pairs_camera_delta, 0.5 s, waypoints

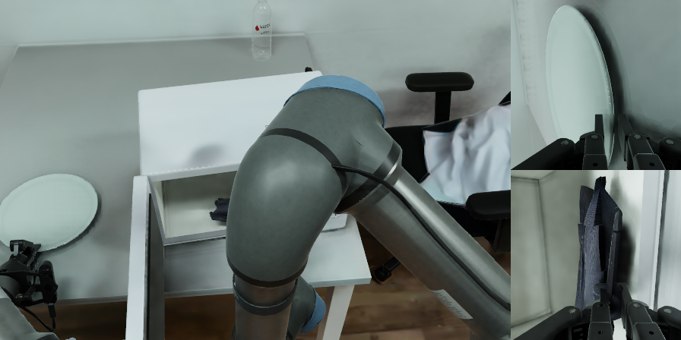R -39 112 1117, -15 -17 97, 10 98 18, 11. L -498 185 1116, -7 -29 95, 4 95 30, 15. Camera 961, 0 -69 -73

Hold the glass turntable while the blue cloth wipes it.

R: grip=-11 | L: position x=-1 y=-10 z=+11 rotation rx=+0.1 ry=-0.1 rz=-0.1 grip=-1
